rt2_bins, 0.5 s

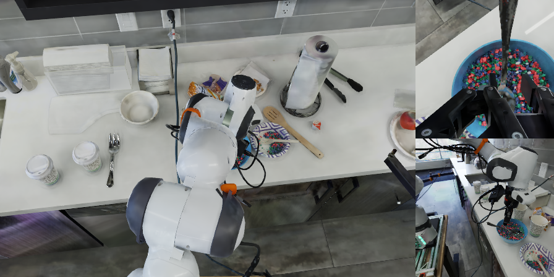R 487 -150 123, -14 8 -99, 49 87 0, 34. Camera -56 -68 1268, 46 -1 -89, 0 -100 1

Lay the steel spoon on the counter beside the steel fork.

0 124 136 89 127 128 135 155
